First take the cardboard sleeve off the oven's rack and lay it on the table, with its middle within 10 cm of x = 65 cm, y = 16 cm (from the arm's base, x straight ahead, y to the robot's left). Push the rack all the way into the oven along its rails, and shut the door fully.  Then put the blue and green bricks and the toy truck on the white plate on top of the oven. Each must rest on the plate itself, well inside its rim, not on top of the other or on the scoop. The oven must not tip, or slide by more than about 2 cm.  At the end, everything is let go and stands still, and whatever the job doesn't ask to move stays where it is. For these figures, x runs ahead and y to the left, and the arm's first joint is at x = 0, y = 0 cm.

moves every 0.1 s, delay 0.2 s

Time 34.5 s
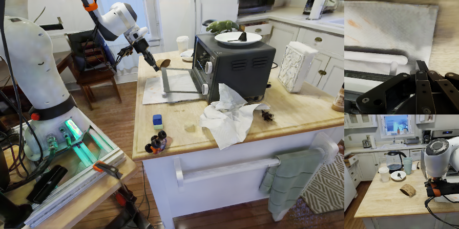C537 R473591469547586481500522598000e413448405

R498505497
R498503496
R497503495
R496503495
R496503495
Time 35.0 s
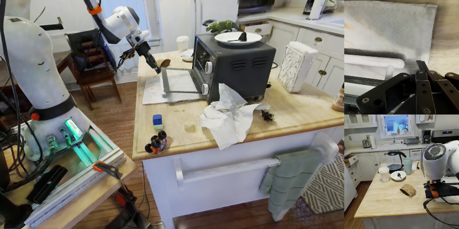C537 R474592470548586481501521598000e415450408

R496501497
R498500498
hold
hold
hold
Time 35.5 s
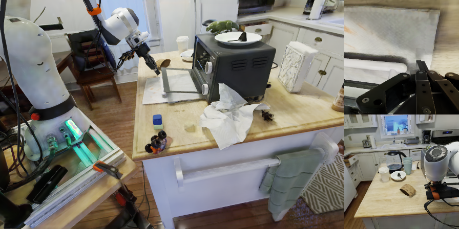C537 R473593469548586481501521598000e415450407

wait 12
R508498501
R516496502
R518482502
R518469503
R519460504
R519454503
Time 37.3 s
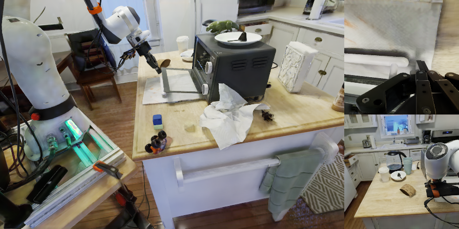C537 R476591469548586481502520598000e415449406

R525450503
R530449502
R535452503
R537455503
R540461503
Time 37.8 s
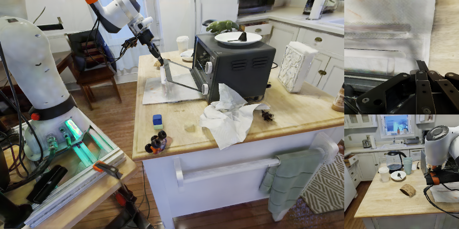C537 R481577470548586483501519598000e411445399

R541465503
R543470504
R544473504498501502500
R546478504498501502500
R547482505498501502500
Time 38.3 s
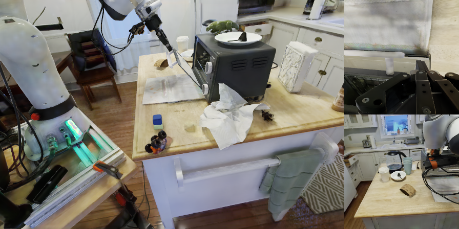C537 R494563471549585483501519598000e411443396

R544489506497501502500
R540495508497501503500
R535500508497501503500
R532503508497500503500
R525505508498500503500
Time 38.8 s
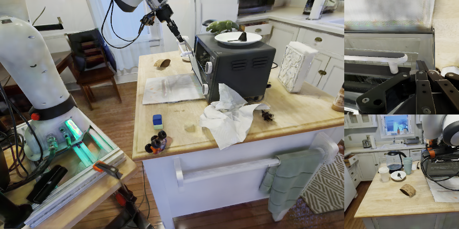C537 R510554471550585483502519598000e415445396

R522506507498500503500
R519507507498501503500
R517507507498501503500
R513507506498501503500
R513507506498500503500
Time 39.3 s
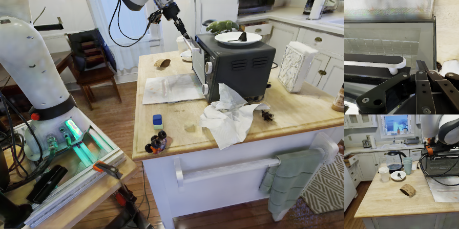C537 R516554472550585483501519598000e418447398

R513507505498500503500
R514507505498500503500
R514507505498500503500
R511507505498501503500
R508508504498501503500
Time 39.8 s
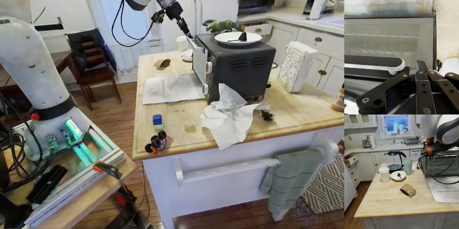C537 R520554472550585483501519598000e420448399

R505508504498501503500
R504507504498500503500
R504507504498500503500
R503507504498500503500
R503506503498500503500
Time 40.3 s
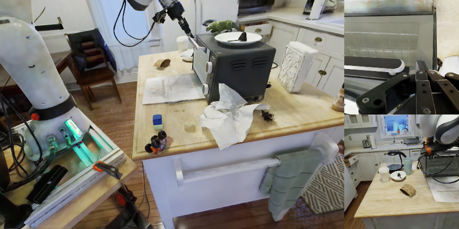C537 R521554473550585483501519598000e421448400

R503505503
R503503502
R503501502
R503499501
R503498500
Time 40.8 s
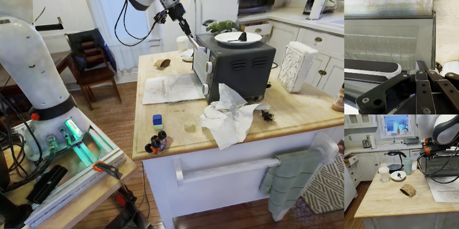C537 R521556473547586481501521598000e422450402

R504498500
R504498500
R496498499
R488497497
R468495493
R447493489
R428491480501501500500
R417488471502503500500
R423488449505505504514
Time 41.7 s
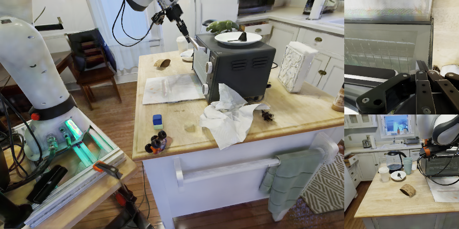C537 R514556474546587481499522598000e418448399

R432490429507507508512
R451493411509509512523
R465496403511509515514
R474499399512508516527
R477500400513508516518
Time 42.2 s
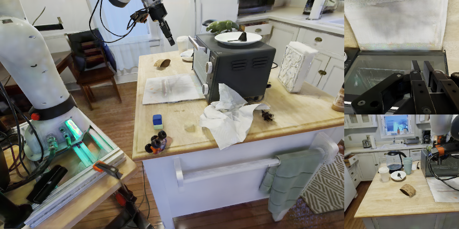C537 R495554454533593482506517598021e405440386

R476502403513508516525
R475502407513508515515
R474504409511508513526
R473506410509508512518
R473508412507507509514
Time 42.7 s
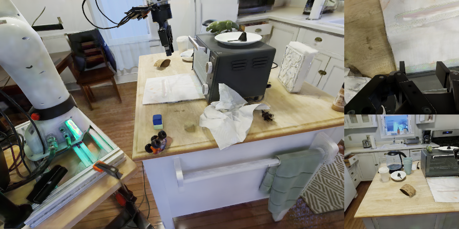C537 R493555418510599493515506599056e395437370

R473510415506507507505
R474513416505507504509
R474515416504507502505
R475516416502507500508
R477517416501507499505
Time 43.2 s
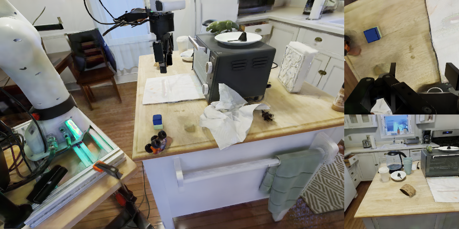C537 R490558387499600499524501597074e388437361

R479517418500507497508
R482517420500506497500
R484522430500505497506
R486528440500505497500
R489538462499503498500
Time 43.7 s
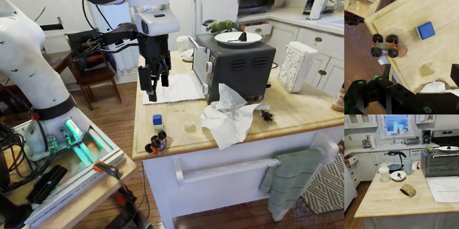C537 R485564353498600500533500594085e384438357

R492547480
R494543494
R495536502
R496523506
R496513508
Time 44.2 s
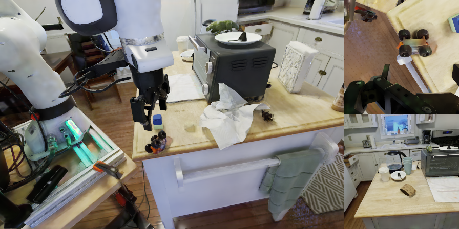C537 R482577338499600500537501593088e392438358

R496507508
R496503508
R496503508
R496503508
R496503508
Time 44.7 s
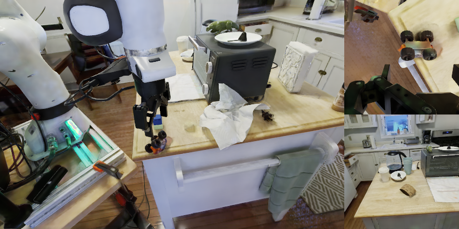C537 R483579338498600498536502593088e397438359

R496502507
R497500506
R499498504
R500497502
R500497501
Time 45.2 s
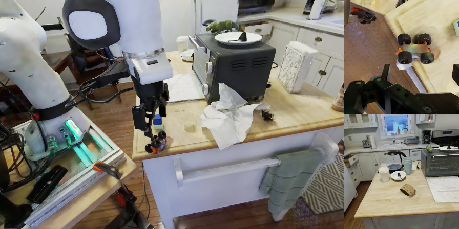C537 R482581340499600499536501593088e396438359

hold
hold
hold
hold
hold
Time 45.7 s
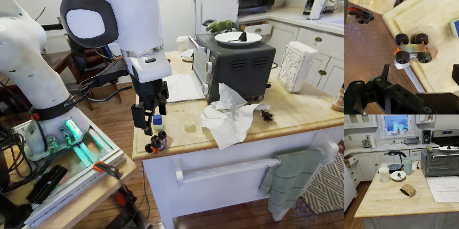C537 R482580341500600500536500593088e395438358

R499506498
R499511498
R499521497
R500530496
R501536494
R501539492498498501500
R502536491497497501500
R502531491497497501500
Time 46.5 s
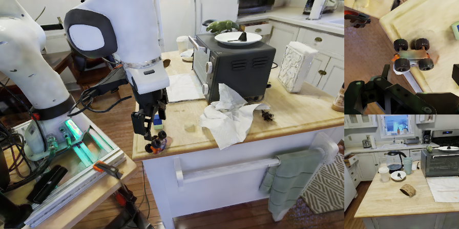C537 R481586341501600503538497592088e401438360

R503524491497498501500
R504518492497498501500
R505511494497498500500
R506507495497498500500
R506505496498498500500
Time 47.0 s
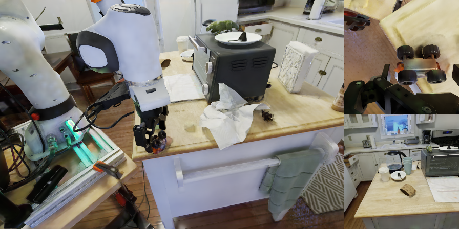C537 R479595340500600502538498593088e412440365

R506504497
R506503497
R506503497
R505504497
R503503497
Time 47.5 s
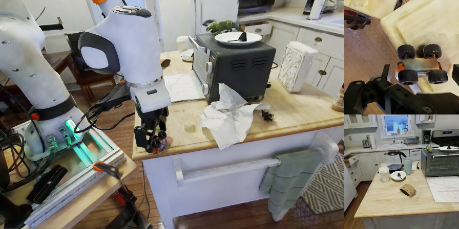C537 R480595340500600501537499593088e414440366

R501503497
R500501498
hold
hold
hold
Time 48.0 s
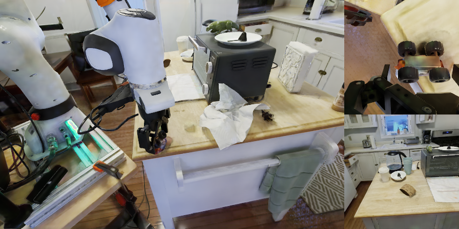C537 R481597339499600500536501593088e416441367

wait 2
R500498501
R500498501
R500498501
R500498501
R500498502
R499499501
hold
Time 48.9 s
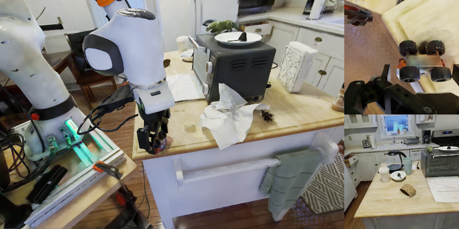C537 R481596339500600500536500593088e416441367

R498500501
R498500501
R498501501
R498501501500500500460
R498501501500500500460
R499500501500500500460
